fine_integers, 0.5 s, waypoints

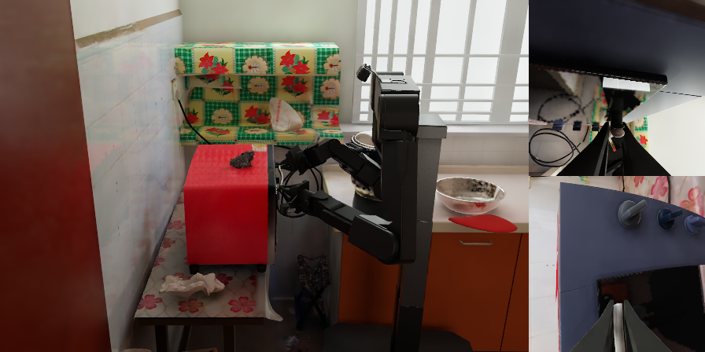R 378 -200 290, 82 -38 -43, -45 1 -89, 10. L 347 25 281, 82 -57 7, 2 14 99, 12. Camera 172 1714 949, 13 -93 -34, -99 -14 0
37791,-19983,28967,-14101,18187,-12941,982,34742,2453,28111,13167,8027,6682,1182

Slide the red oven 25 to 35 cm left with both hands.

38953,-17462,31273,-13707,17342,-12395,0,33578,2184,29923,12825,7616,6315,0
